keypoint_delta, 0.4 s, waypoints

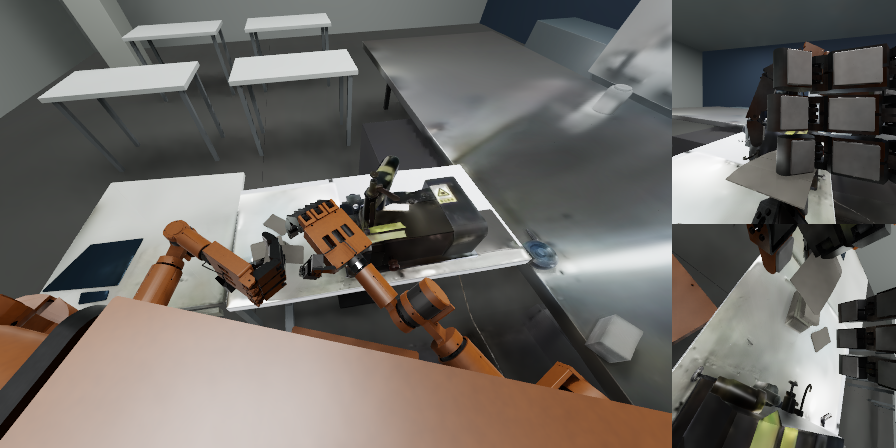R -99 574 322, -28 96 -8, -16 -13 -98, 85, tips -130 -40 142, -189 -138 129, -166 -168 126, -140 -193 114. L -164 571 326, 43 25 87, 72 -67 -17, 0, tips -139 71 116, -98 69 100, -69 87 98, -48 112 90. Base. Head 11 51. Camera 739, -2 79 61, 100 2 0

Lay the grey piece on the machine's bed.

R491510503499502492501500501t500500500i499500500m500500500r500500500 L500500500500500500500500500t500499501i500500500m501499499 B500500500 E500500
